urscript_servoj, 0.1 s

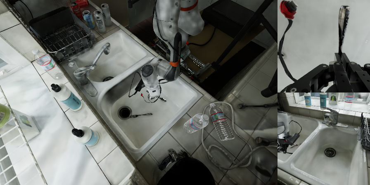R joints -3 20 23 -145 7 155 -96, 369 183 -162, -21 13 -97, -93 -31 16, 7. Camera 737 434 723, -28 -36 -89, -78 62 0
servoj([-0.0448, 0.3522, 0.3956, -2.5239, 0.1261, 2.6973, -1.6739])
rq_move(235)

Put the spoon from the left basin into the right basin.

servoj([-0.0811, 0.1316, 0.4582, -2.5601, 0.2300, 2.5138, -1.7007])
rq_move(254)
